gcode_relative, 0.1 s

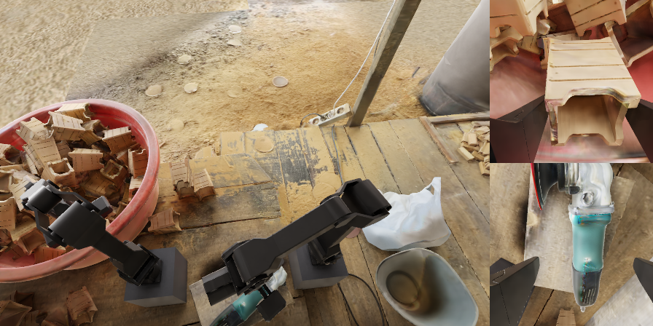R -76 -39 262, 0 -1 -100, -85 -53 1, 86. L 149 462 208, -1 0 -100, 56 -83 0, 63. Camera -192 -24 1009, 56 -4 -83, -10 -99 -2

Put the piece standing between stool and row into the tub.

T2 G91 G1 X-1.0 Y0.9 Z-1.2 A0.0 B0.0 C0.0 S21.7
